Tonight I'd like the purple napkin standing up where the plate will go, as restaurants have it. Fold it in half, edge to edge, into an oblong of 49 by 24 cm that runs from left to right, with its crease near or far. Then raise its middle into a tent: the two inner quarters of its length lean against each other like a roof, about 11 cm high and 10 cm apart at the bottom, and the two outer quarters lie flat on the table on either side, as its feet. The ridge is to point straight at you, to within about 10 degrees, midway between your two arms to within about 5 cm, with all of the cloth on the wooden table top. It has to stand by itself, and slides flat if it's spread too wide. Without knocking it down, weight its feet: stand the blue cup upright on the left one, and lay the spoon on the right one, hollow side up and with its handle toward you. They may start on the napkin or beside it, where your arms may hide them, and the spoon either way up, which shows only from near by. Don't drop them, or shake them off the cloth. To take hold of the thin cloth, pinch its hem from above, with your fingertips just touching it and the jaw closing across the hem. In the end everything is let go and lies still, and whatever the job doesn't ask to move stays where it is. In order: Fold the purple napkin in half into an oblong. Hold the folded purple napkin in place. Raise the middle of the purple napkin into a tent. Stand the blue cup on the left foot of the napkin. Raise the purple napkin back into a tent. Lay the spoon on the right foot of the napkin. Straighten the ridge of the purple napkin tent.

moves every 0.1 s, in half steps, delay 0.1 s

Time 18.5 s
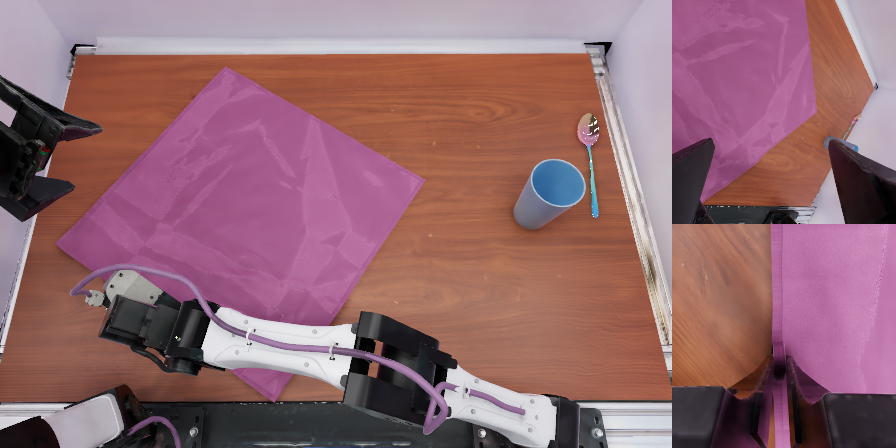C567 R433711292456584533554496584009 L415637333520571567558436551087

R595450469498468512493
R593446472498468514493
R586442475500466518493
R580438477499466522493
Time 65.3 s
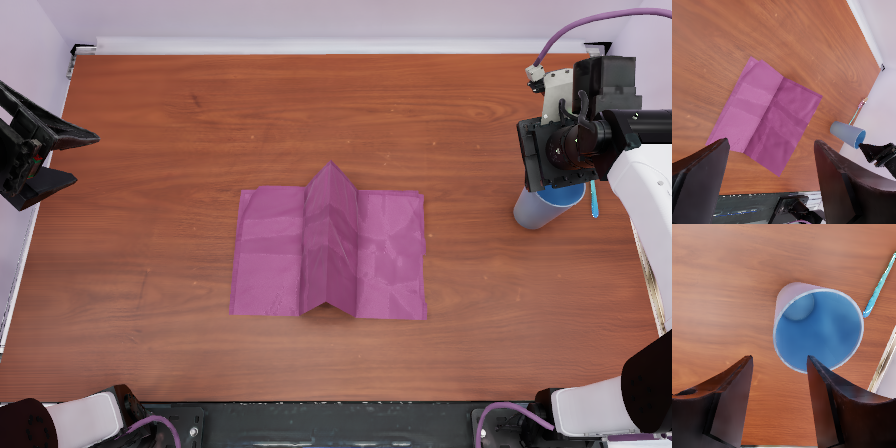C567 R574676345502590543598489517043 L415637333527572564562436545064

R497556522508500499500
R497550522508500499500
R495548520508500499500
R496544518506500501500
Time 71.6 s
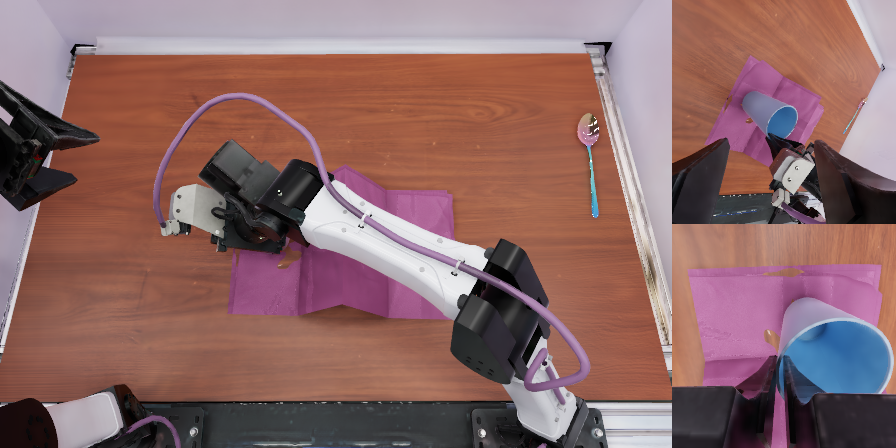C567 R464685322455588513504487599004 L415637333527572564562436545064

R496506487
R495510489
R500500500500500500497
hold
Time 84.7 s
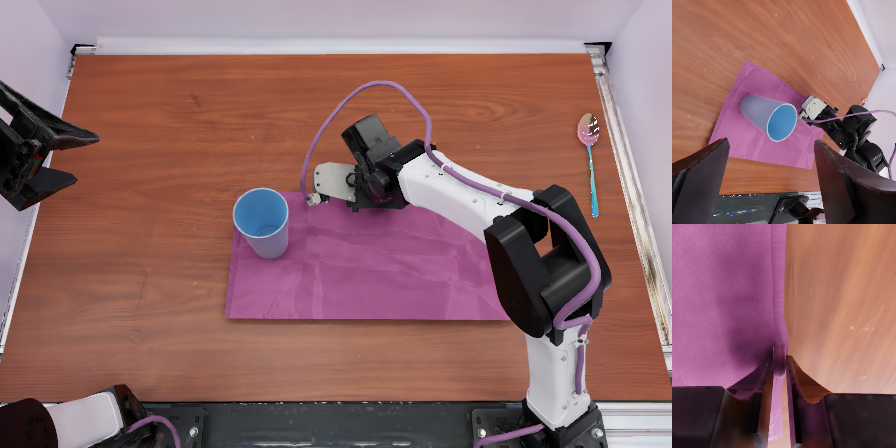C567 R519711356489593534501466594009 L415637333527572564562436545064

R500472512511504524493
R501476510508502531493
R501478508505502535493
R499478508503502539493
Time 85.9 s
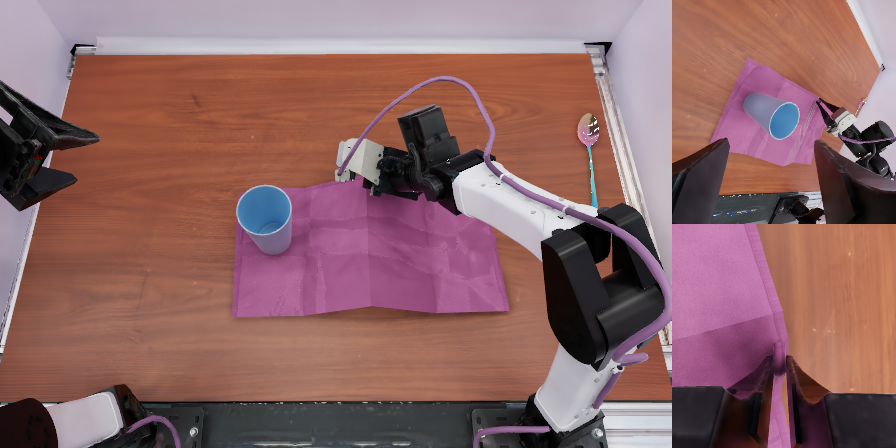C567 R516701359448575540519464591009 L415637333527572564562436545064

R462470485492496557493
R458470484492494557493
R458472482490494557493
R458474482490494555492
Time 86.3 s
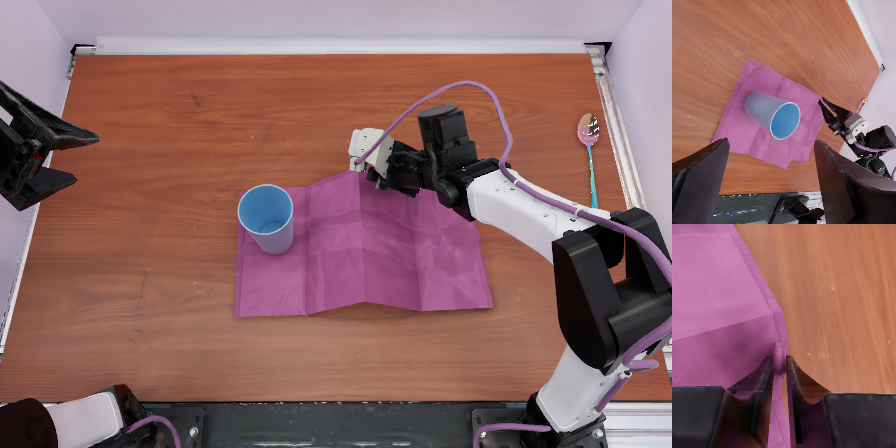C567 R511697360430560540526469592009 L415637333527572564562436545064

R456474482490496555493
R454476484490496555492
R453478488490496555493
R456482496493496550492
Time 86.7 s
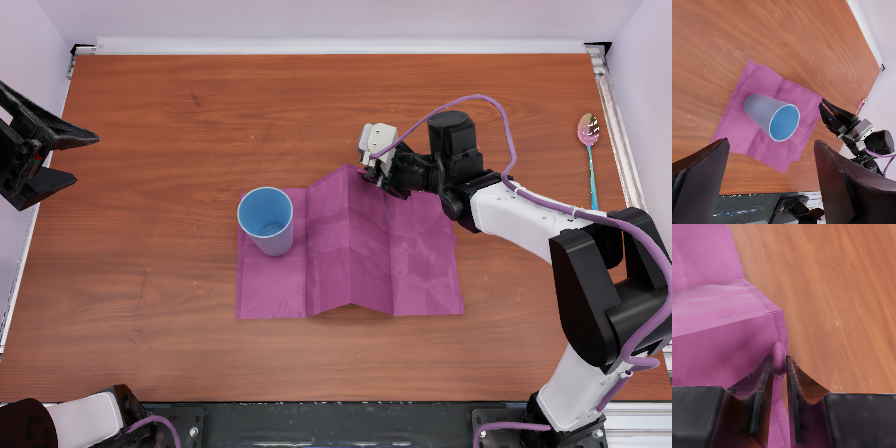C567 R504693358417542537531479593009 L415637333527572564562436545064

R462486499496498546493
R472488500497500536492
R482490500498500528493
R490494499498500518492
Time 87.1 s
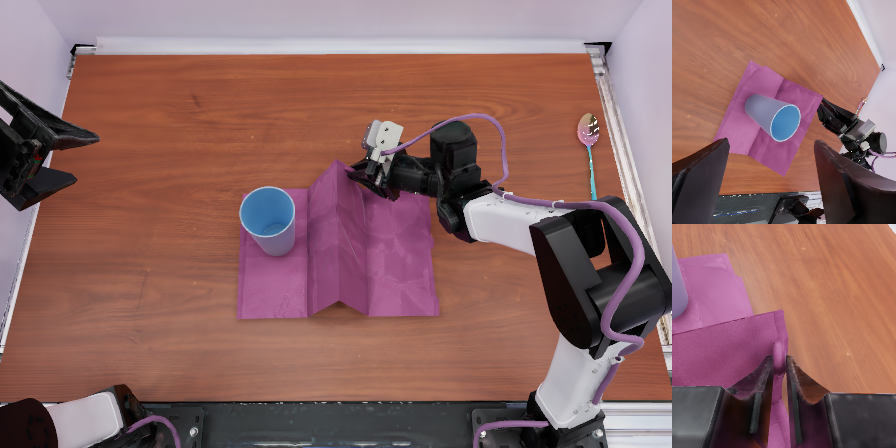C567 R499691358411526536534486593009 L415637333527572564562436545064

R494496499498500512492
R500500500499502508493
R502504498
R502508498
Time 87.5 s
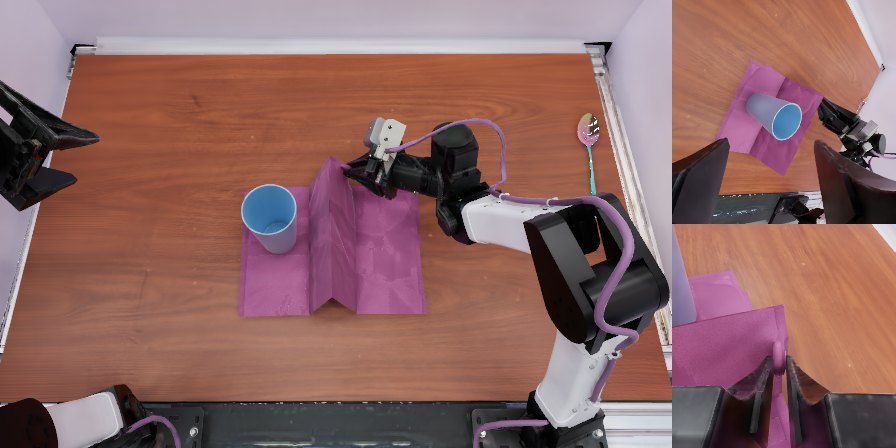C567 R498690358409522536534487593009 L415637333527572564562436545064

R502510498
R502510498
R502508500
R504506501
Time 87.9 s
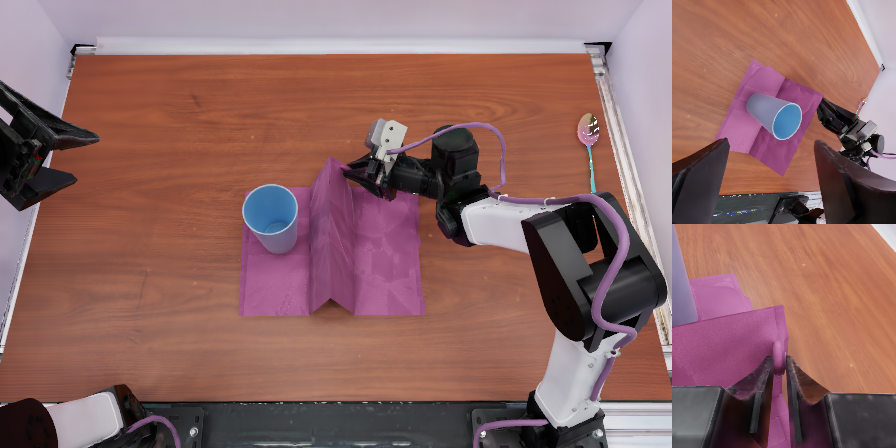C567 R498690358409521536534488593009 L415637333527572564562436545064

R504504501
R502504500
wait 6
R504502501498500498493
R506502501499500496493
R508502501499500492493
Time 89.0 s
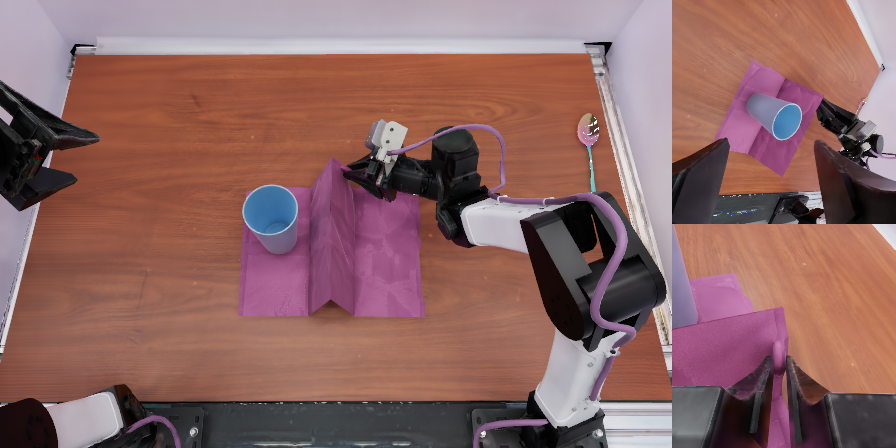C567 R498691358409521536535488593009 L415637333527572564562436545064

R510502499499500490493
R510500499499500490493
R512498500500500488492
R512496502499500490492
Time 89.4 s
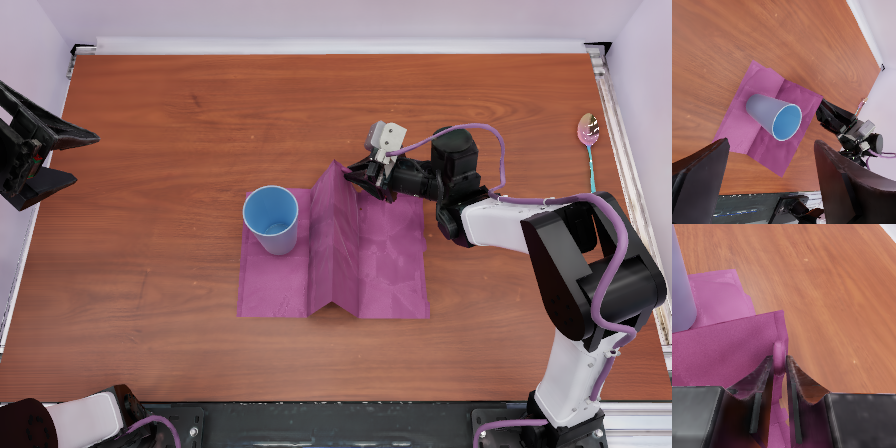C567 R499692357409523536534488593009 L415637333527572564562436545064

R510496501499500492493
R508496501499502494493
R508496501499502494493
R508496501499502494492
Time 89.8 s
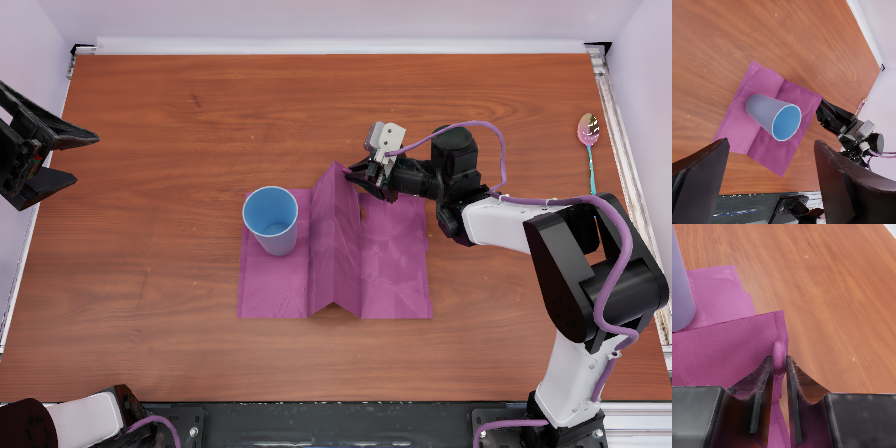C567 R499692357410524536533487593009 L415637333527572564562436545064

R508496501
R506496503
R502496502
R500494502
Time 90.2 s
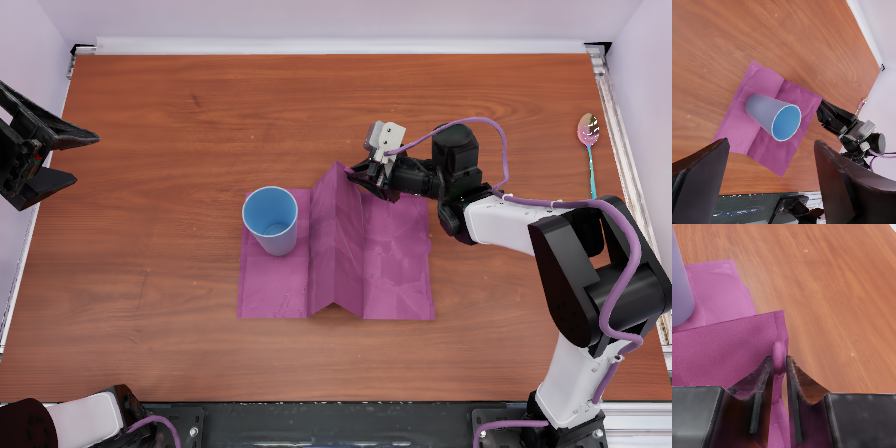C567 R500692357411527536533487593009 L415637333527572564562436545064

R500494502
R500494502
R498494502
R498494502
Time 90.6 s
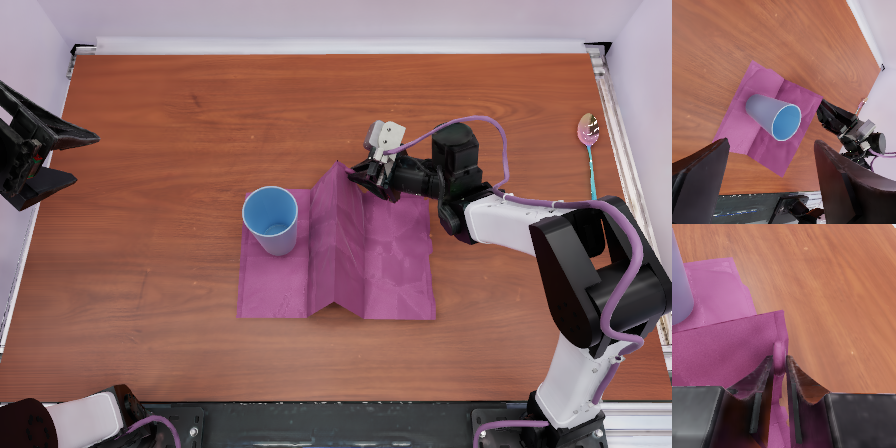C567 R500692357411528536534487593009 L415637333527572564562436545064

R498494502
R498494502
R498494502
R498494502
R498494502
R498494502
R498494502
R498494502
R498494502
R498494502
R500494502
R498496502
R498494502
R496494501501500504493
R494494501501500506493
R494494501501498506493
R494498499
R496502497
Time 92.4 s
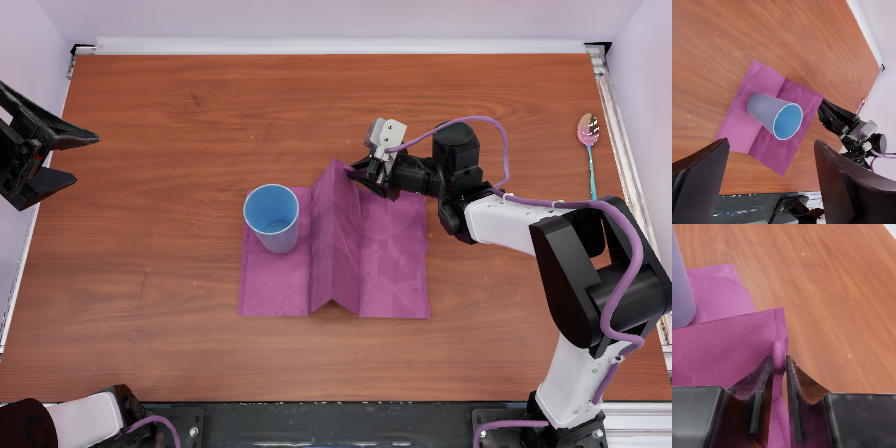C567 R500690358411526537535487593009 L415637333527572564562436545064

R496504497500498502514
R498504498500498502505
R499504496500498502515
R501508496500498500507
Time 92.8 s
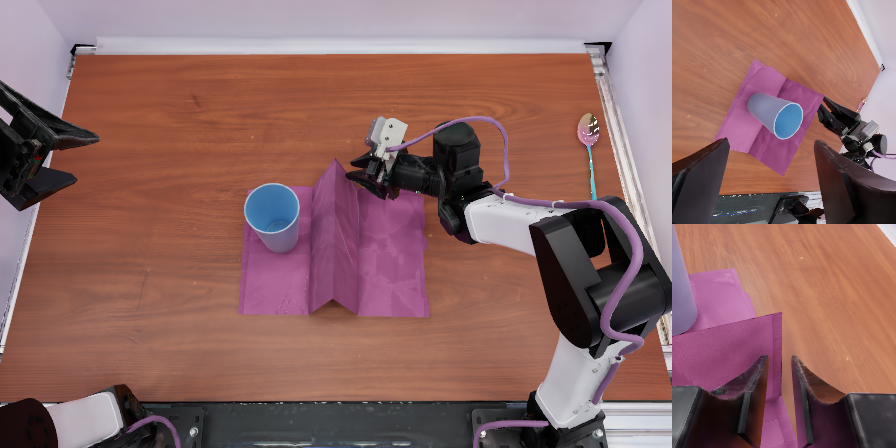C567 R500689358410524537535487593016 L415637333527572564562436545064

R509506495498498500508
R515504494
R535492495
R551482495
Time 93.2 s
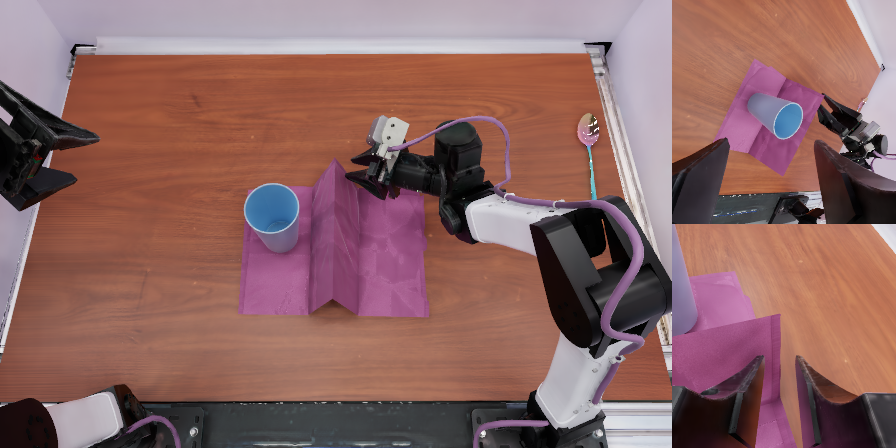C567 R501689359410523537535487593024 L415637333527572564562436545064

R572474504494504497500
R587474512491510495500
R603496532481522489505
R614516552472532486505
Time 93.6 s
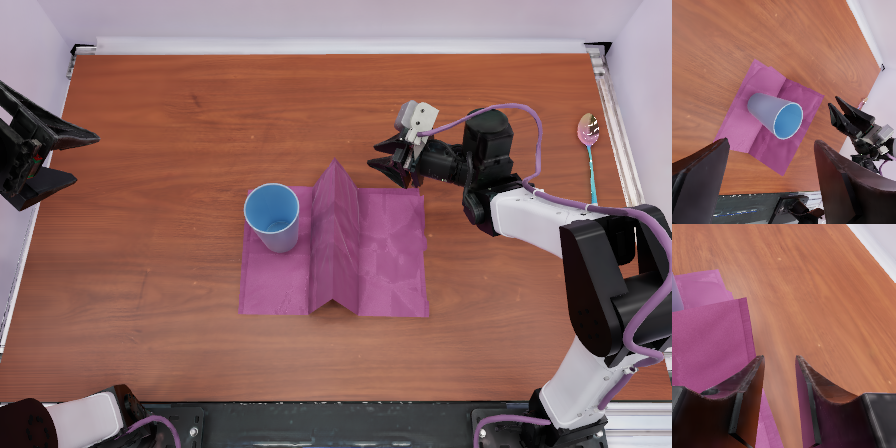C567 R513683363413523543541488590025 L415637333527572564562436545064

R627530572464546483507
R640540582460556482500
R655556576454562482507
R664572567446566482505
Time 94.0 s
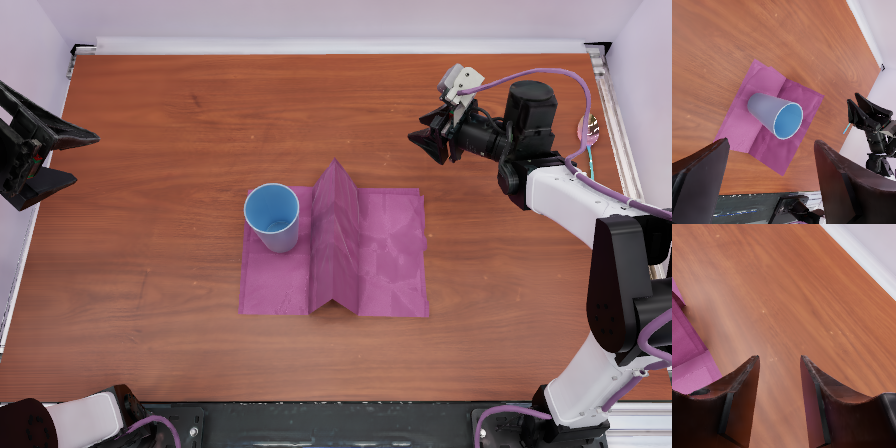C567 R533679377426531560561493579033 L415637333527572564562436545064

R675588548442568484508
R679590535440570484505
R682586515439570486508
R683578503441568486505
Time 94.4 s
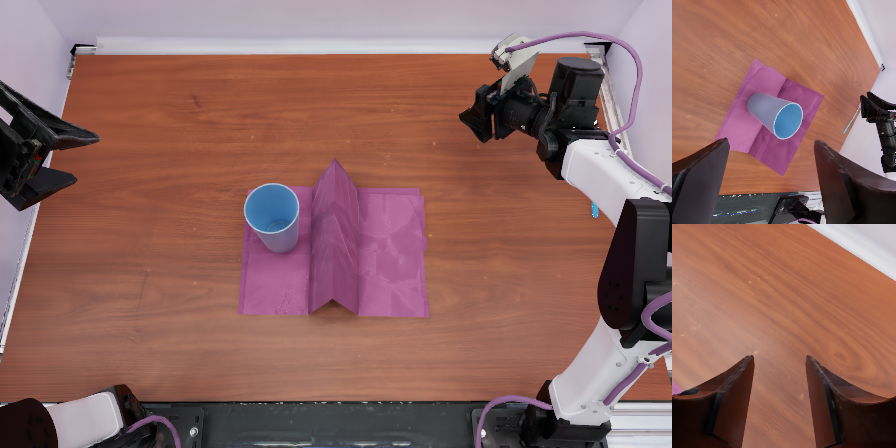C567 R560684388451548573584501555042 L415637333527572564562436545064

R684574485441568488507
R686572471441568488500
R682570450441568488500
R680568438439566490500
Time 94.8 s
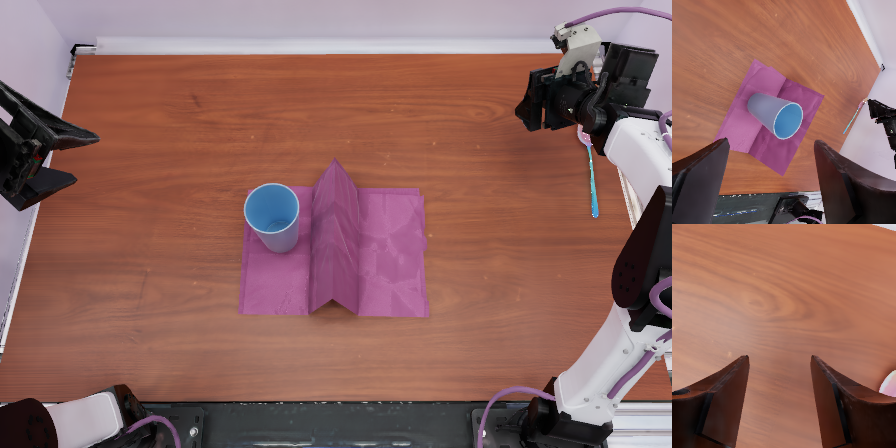C567 R588687390479563575597504523049 L415637333527572564562436545064

R662564425443562492500
R646560423447556493500
R605558426452542495500
R571552435460532497500
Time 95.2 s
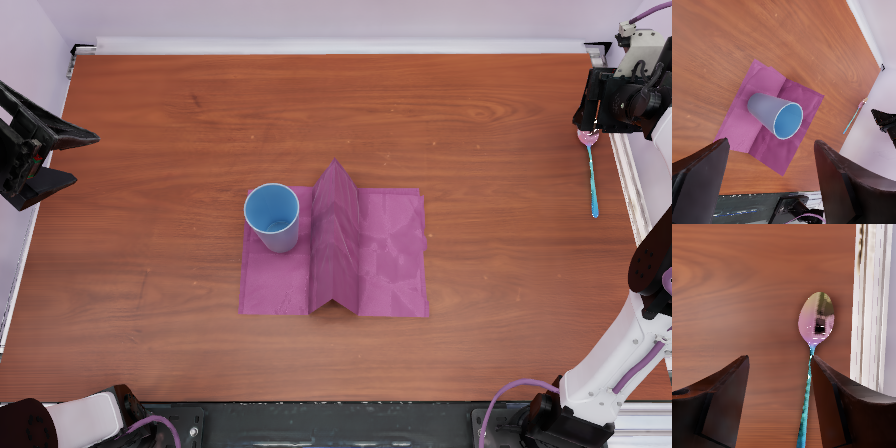C567 R613690384503576565600502494049 L415637333527572564562436545064

R533546450468518500500
R512542459474510500500
R502538470480504501500
R501534476484504502500
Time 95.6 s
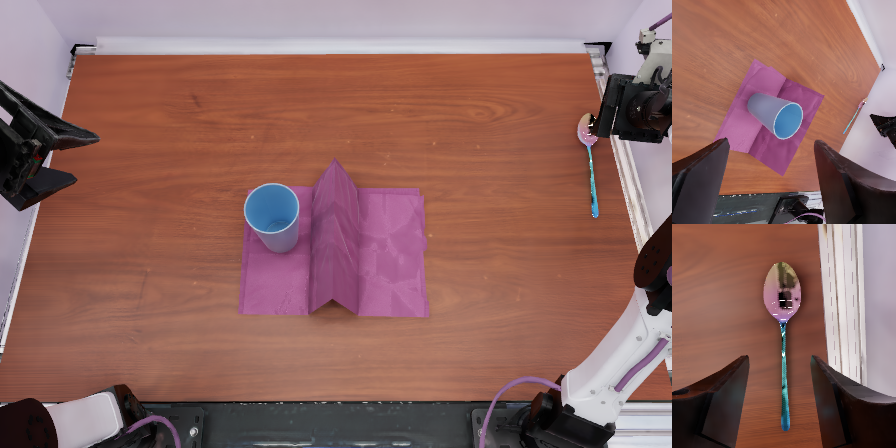C567 R616691380507580560599501488049 L415637333527572564562436545064

R501534480484502502500
R501534480484502502500
R500530482486502500500
R500522486490502501500
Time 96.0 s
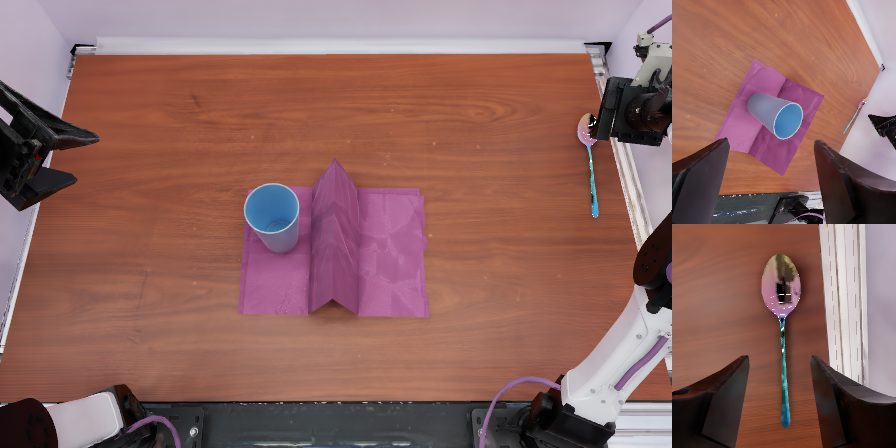C567 R617694378507583556599501486049 L415637333527572564562436545064

R499508492
hold
hold
hold
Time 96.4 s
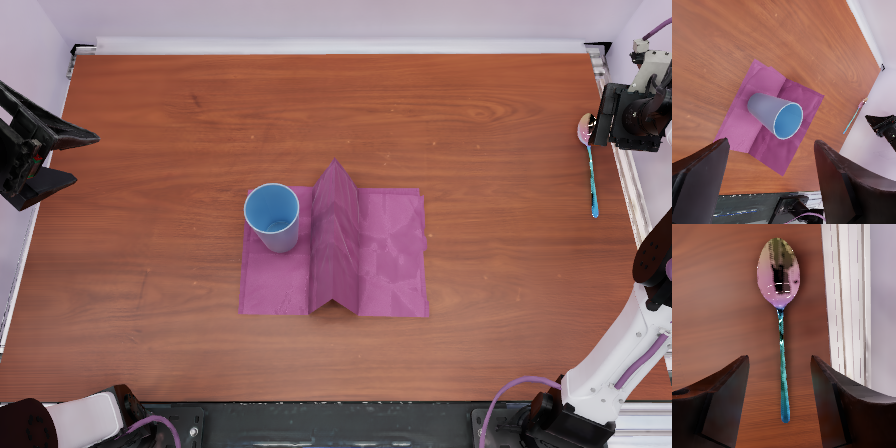C567 R617695377508584553599500486049 L415637333527572564562436545064

hold
R500504502
R499510504502498500500
R499514504
R499518506502496500493
R499524506502496500493
R501526506502496498494
R501528506502496498494
